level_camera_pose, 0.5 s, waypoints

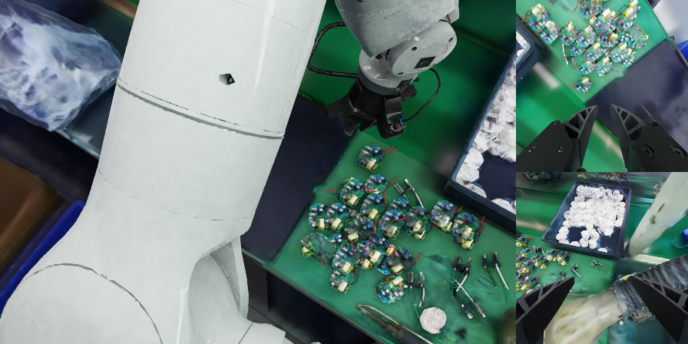R 556 576 12, 18 83 52, 94 1 -33, 89. L 179 634 341, 0 100 0, -96 0 -28, 31. Camera 805, 0 93 37, 100 0 0
R639644253518583552594501467089 L545659335500600500404500472031

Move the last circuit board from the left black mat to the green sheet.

done
